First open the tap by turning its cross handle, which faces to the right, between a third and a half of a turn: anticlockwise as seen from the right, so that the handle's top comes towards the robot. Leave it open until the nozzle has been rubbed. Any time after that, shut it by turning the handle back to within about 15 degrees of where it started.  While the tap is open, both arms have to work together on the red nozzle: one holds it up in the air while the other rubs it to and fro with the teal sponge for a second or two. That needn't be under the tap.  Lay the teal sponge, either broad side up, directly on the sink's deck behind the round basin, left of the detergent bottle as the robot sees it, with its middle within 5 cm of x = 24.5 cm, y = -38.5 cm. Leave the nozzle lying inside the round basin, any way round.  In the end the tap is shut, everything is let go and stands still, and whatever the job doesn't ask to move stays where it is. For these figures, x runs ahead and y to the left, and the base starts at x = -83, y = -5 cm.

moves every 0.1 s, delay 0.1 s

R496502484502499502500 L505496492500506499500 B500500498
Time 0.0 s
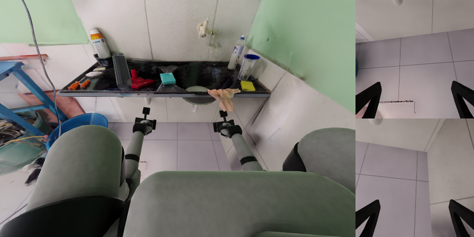C547 R579657383510566574598480506089e572604264 L444654383489565575599516500089e453603264

R492504469505497503500 L508490485501512498500
R490512453506496505495 L513486470501520496492
R490519444505496505495 L517486460500525495492
R487511444506495506494 L519485454500529495490
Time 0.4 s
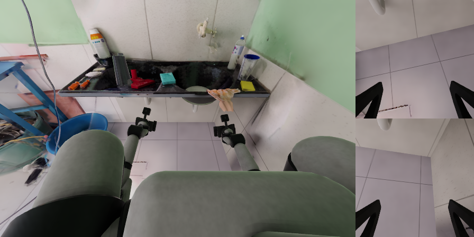C547 R576656371504559580598484507086e573607250 L451648376510563577597510479083e446603255

R485502447507495507500 L518482454502530495495
R490482459508495507500 L520480454502531495491
R491469468508494507500 L523482453501531495494
R494455484508495505500 L523481453501531495491
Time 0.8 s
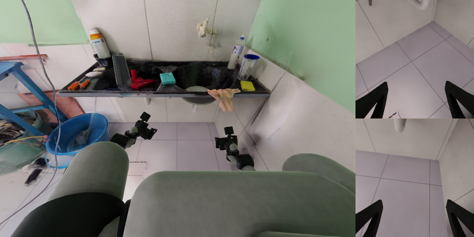C547 R572653353493550586599492512082e575607229 L460640358548557567580503440071e431597239

R496451494507496505500 L523480453501531494494
R496451497506495505495 L522482456501529494491
R497452497506495504495 L520483459501527495495
R495461496504496504500 L516487470501520496495
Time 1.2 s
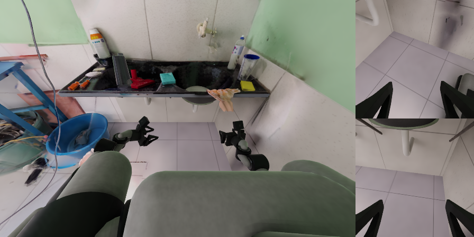C547 R572632352486539591599497517079e577605221 L469631340576550541548499412059e423590231

R495467497504497504500 L511490480501514498500
R496483498502498503500 L505494490501507499500
R497497498e505497499 L501497497
R497502498e505497499
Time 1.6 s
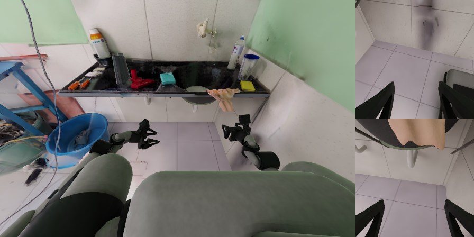C547 R571620351481533593598500520078e577605220 L473628333584547528532499405056e421587230

R499502498
L500498501
L500498501
L500498500
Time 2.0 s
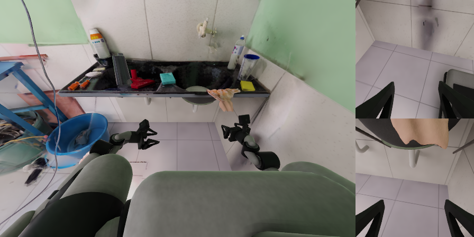C547 R571620351480533592598500521078e578604220 L473629333584547528532499405056e421587230

hold
L500498501
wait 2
R500493500e501493500 L500493500e500493500
R500486500e501486500 L500486500e500486500
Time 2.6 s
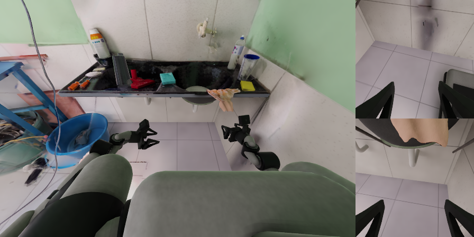C547 R571620351481534592598500521078e578603220 L473628333584547528532500405056e421586230

R500480500e500480501 L500480500e500480500
R500478501e500479501 L500478500e500478500
R500478500e500478501 L500478500e500478500
R500477501e500478501 L500478500e500478500
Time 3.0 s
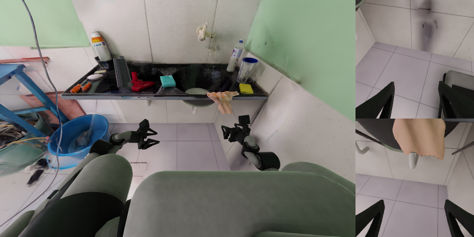C547 R575624353482534592598500519078e581607221 L477631336584547527531499405056e424590234

R500477501e500478501 L500479500e500478500
R500477501e500479501 L500479501e500478501
R500477501e500479501 L500479501e500479501
R500477501e500479501 L499479500e500479500
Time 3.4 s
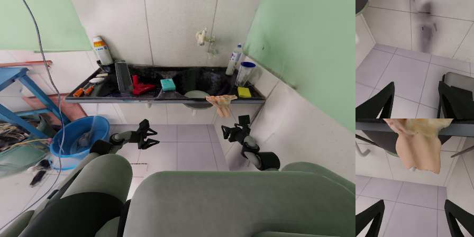C547 R571619352481534592598500520078e578602221 L473626335584547527531499405056e420585233

R500478501e500478501 L499479500e500479500
R500477501e500478501 L500479500e500478500
R500477500e500478500 L500478500e500478500
R500477500e500478500 L500479500e500479500
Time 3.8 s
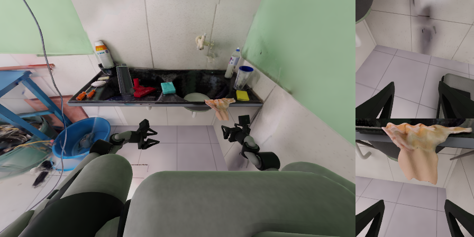C546 R573621354480534592598500521078e581605223 L476629335584547528532499405056e424588233

R500478501e500479501 L500479500e500479500
R501478501e500479501 L499478501e500479501
R500478500e500478501 L499478501e500479501
R500477500e500478500 L500478501e500478501
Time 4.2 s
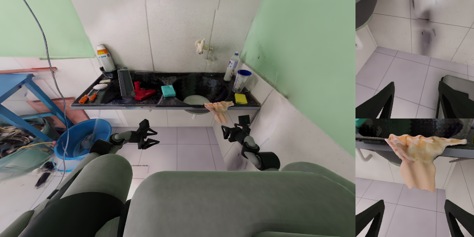C546 R574620355482534592598501519078e579603223 L476627338584547527530500405056e422586236

R500477501e500478501 L500479500e500478500
R500478501e500478501 L500479500e500479500
R500478501e500478501 L500479500e500479500
R501477500e500478500 L500479500e500479500
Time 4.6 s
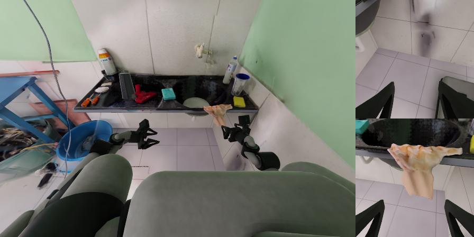C547 R572620348481534592598501520078e578603217 L474627331584547527531500405056e421586229

R501477500e500478500 L500479500e500479500
R500478501e500479501 L500479500e500479500
R500478501e500479501 L500479500e500479500
R500477501e500478501 L500479500e500479500
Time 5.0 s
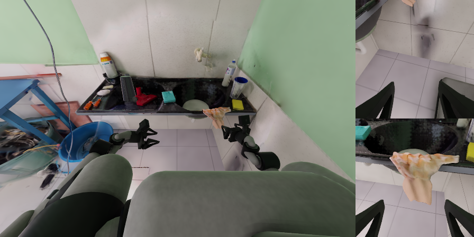C547 R573619352481534592598501520078e580603221 L476627335584547528531500405056e423586232

R501478500e500478500 L499479501e500478501
R501478500e500478500 L499479501e500478501
R500477500e500478501 L500479500e500478500
R500483500e500483501 L499484500e500484500
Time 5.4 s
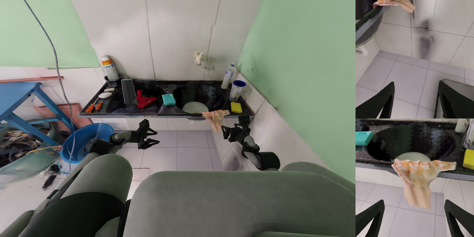C547 R575622355482534592598501519078e582606224 L478629338584547527531500405056e424589236

R501490501e500490501 L499491500e500491500
R501497500e499496501 L500497500e501496500
Re499497500 Le501498501
Re499498501 Le501498501
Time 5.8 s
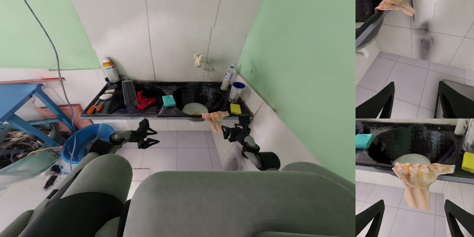C547 R571623353481534592598501520078e578606222 L473630336584547528531500405056e420589234

Re499498501 Le501498501
hold
R501498501
R500498501
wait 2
B505500500
B510500500
B515500500
B518500500
B519500500
B519499500
